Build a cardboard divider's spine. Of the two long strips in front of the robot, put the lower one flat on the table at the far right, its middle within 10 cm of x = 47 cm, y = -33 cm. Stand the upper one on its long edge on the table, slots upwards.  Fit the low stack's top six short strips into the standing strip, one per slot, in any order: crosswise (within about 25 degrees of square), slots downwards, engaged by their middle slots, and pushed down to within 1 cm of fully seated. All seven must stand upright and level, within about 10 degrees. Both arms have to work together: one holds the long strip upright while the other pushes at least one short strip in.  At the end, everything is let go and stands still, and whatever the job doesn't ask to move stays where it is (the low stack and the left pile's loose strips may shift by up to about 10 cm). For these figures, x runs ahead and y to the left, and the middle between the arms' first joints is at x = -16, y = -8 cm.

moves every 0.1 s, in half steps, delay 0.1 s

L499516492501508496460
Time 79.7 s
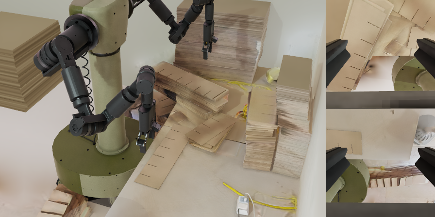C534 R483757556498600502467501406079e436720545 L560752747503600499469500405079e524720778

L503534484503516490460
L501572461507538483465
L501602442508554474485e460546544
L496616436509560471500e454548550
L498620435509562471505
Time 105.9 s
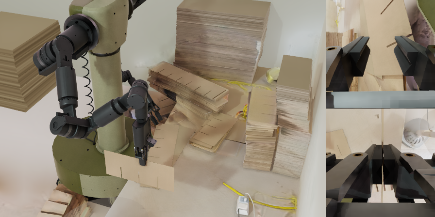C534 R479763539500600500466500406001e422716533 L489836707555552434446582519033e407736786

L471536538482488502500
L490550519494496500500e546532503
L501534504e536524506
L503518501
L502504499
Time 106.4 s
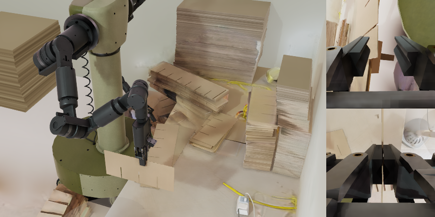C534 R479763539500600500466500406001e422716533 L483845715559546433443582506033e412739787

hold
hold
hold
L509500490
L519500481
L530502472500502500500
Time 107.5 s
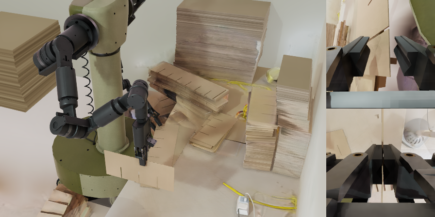C534 R479763539500600500466500406001e422716533 L492847706558546432443582507033e417743783

L505502496
hold
hold
hold
L501478502501500502466
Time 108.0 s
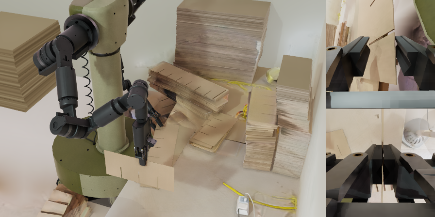C534 R479763539500600500466500406001e422716533 L493847705558546432443582507033e418743784

L501458504501500502466
L501452504500500500477
L504452501
L510452499
L514454497
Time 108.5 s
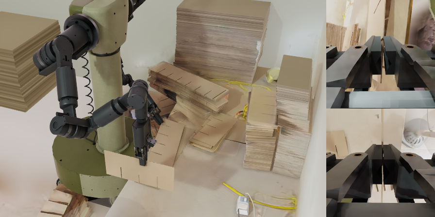C534 R479763539500600500466500406001e422716533 L496836705558546433443582507003e412739789

L508460499
L500466500
L498482501
hold
hold
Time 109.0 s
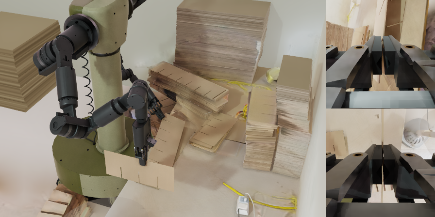C534 R479763539500600500466500406001e422716533 L497827705558546433443582507002e408736792

hold
L498508501501500496508
L494516502499498492500
L491526505
L492530507499498503500
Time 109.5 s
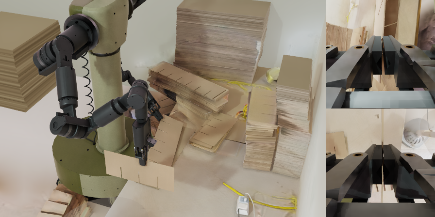C534 R479763539500600500466500406001e422716533 L495830705559545433445583507002e408736790

L490534508501500504500
L486534509501502504500
L489534506e520514503
L492534501
L496536499
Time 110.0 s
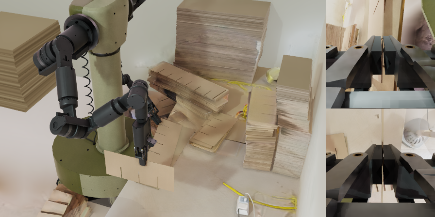C534 R479763539500600500466500406001e422716533 L492839707558546432444582508003e412739789

L496538499
L498532501
L502524499499498503508
L502512499
L503504501
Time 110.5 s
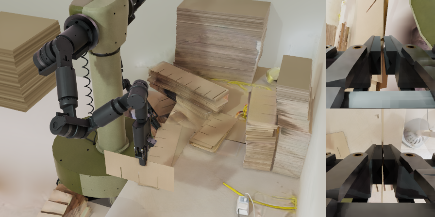C534 R479763539500600500466500406001e422716533 L491846706558546432443582508004e418743786

hold
hold
hold
L500500500500500500531
L500500500500500500531
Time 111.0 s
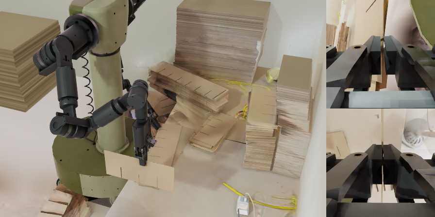C534 R479763539500600500466500406001e422716533 L491847706558546432443582507007e418743786

L500500500500500500523
L500500500500500500506
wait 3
L495500504
L491500510
L480496522
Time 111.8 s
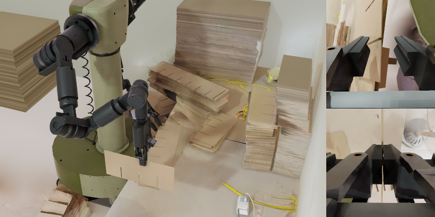C534 R479763539500600500466500406001e422716533 L491847707558546433443582507033e418743786

L471492532
L470494530
L478496523
L489498512
L497500503
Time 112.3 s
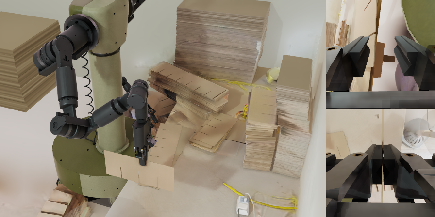C534 R479763539500600500466500406001e422716533 L485846713558546433443582507033e414740790

hold
hold
L504496501503502508494
L506492500506502517494
L514484504511504530495
L520480508513504542500
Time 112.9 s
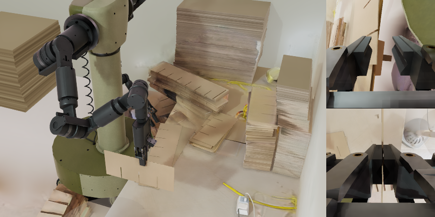C534 R479763539500600500466500406001e422716533 L487844713553553434435575509027e413739794

L522488503511504532500
L523496494507504521500
L516504490504502511500
L507510491
L503506490
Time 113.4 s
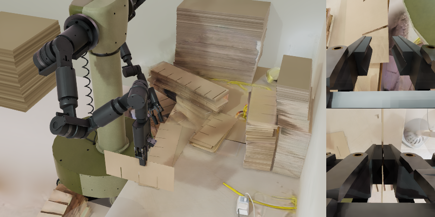C534 R479763539500600500466500406001e422716533 L492843713538568437421559516027e421739807

L501502496
hold
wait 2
L506506494
L514512486
L514512486
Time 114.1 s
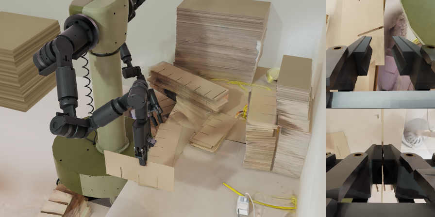C534 R479763539500600500466500406001e422716533 L492845712537568437420558516027e421740806

L510510486
L504506492
L503502497
hold
hold
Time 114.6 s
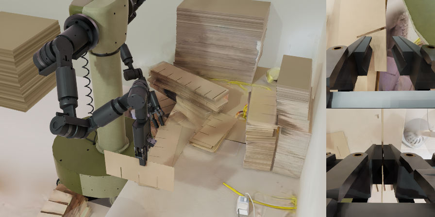C534 R479763539500600500466500406001e422716533 L494847710537568437420558516027e423742803

hold
L500500500500498500472
L500500500500498500472
L499498498500500500483
L501500502500500500489
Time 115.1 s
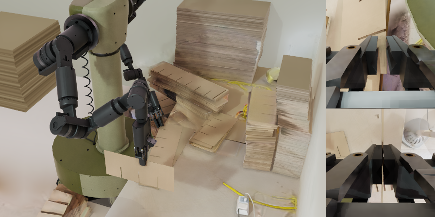C534 R479763539500600500466500406001e422716533 L494846708538567437421559516011e423742802

L499502503500498500489
L500500500500498500489
hold
hold
L496494501
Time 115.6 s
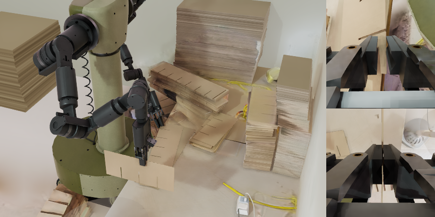C534 R479763539500600500466500406001e422716533 L495846708539567437421560515011e422742802

L492488501
L492486503499502492490
L497488503498502482490
L496490501494500470491
L496492499492500465492
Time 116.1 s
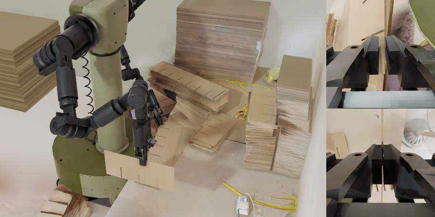C534 R479763539500600500466500406001e422716533 L494843709546561435429569514007e417740799

L501492497493498469493
L508490497493498475494
L508494497495498487495
L504498499
hold
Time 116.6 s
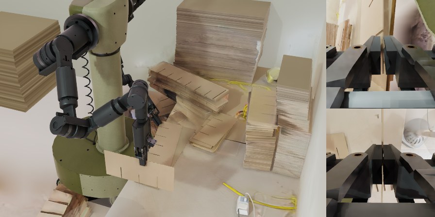C534 R479763539500600500466500406001e422716533 L493842709556549433442581510004e413740790

hold
hold
L500498500502500499509
hold
hold
hold
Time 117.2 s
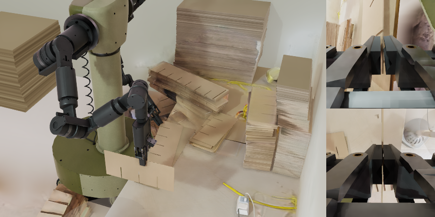C534 R479763539500600500466500406001e422716533 L494841709557549434442581510004e413740789

hold
L491502505
L482504510
L478504514
L478500514
L478502514
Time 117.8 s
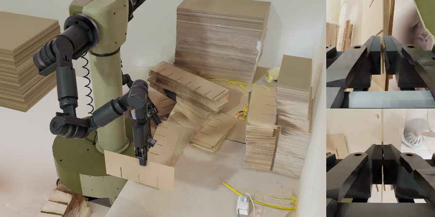C534 R479763539500600500466500406001e422716533 L491842711557548434443581510004e412739790

L479504514e495494517
L492510507e508504510
L502518499
L503518497
L502516499
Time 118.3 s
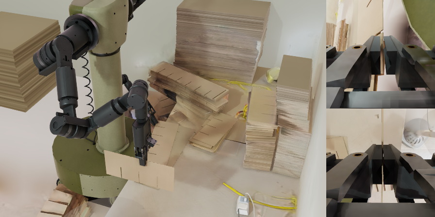C534 R479763539500600500466500406001e422716533 L487845713556549434442581511005e412739791

L500510500
hold
hold
hold
hold
L500500500500500500530
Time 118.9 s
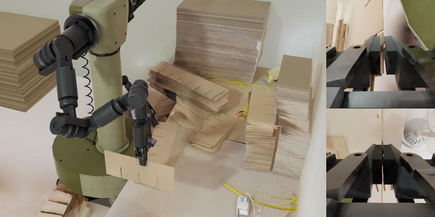C534 R479763539500600500466500406001e422716533 L487846713556549434442581511005e414740790

L500500500500500500530
L498500501500502500523
L497500503500502500505
L491500516
L487500528
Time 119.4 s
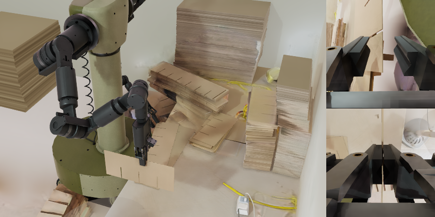C534 R479763539500600500466500406001e422716533 L487846714556549433442581511033e414740791

L489498527499500498500
L493498522
L497500510
hold
hold
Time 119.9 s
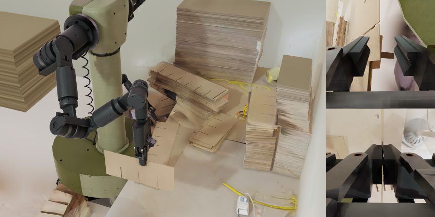C534 R479763539500600500466500406001e422716533 L486846718557548433443581510033e414739793

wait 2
L512500485
L526500472499500498500
L530502466
L535504462
L528500471
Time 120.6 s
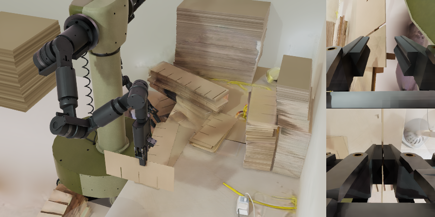C534 R479763539500600500466500406001e422716533 L490847714557548434443582510033e416741791

L520496480497502499500
L509498490e510506505
hold
hold
hold
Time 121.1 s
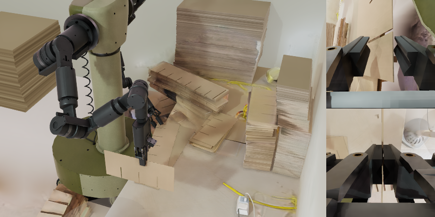C534 R479763539500600500466500406001e422716533 L493847710557547433443582510033e418743790

hold
L499480503502500499466
L498460505503500501466
L499454503501500502477
L502454499
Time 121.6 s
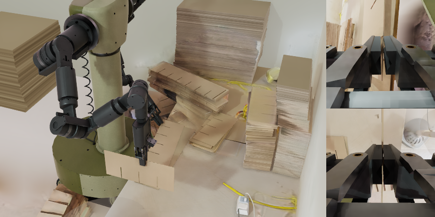C534 R479763539500600500466500406001e422716533 L495841710557547433444582510004e415740792

L510452499
L515454499
L508460499
L500466500
L497484499
